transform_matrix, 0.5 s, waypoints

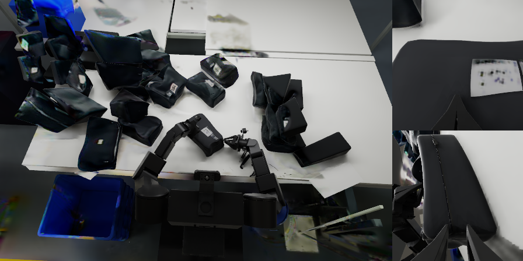R 467 -118 59, 30 90 -32, -10 -30 -95, 20. L 522 57 98, 47 -52 -71, -76 -65 -3, 0. Camera -149 20 1331, 47 3 -88, 6 -100 -1
right matrix: 0.949 -0.098 0.298 0.467 -0.314 -0.304 0.899 -0.118 0.002 -0.948 -0.320 0.059; gripper: 0.020
left matrix: 0.448 -0.758 0.474 0.522 -0.549 -0.651 -0.524 0.057 0.706 -0.026 -0.708 0.098; gripper: 0.000

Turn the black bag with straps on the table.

right matrix: 0.900 -0.103 0.424 0.425 -0.436 -0.211 0.875 -0.092 -0.001 -0.972 -0.234 0.058
left matrix: 0.473 -0.765 0.438 0.545 -0.561 -0.644 -0.520 0.002 0.680 0.001 -0.734 0.072
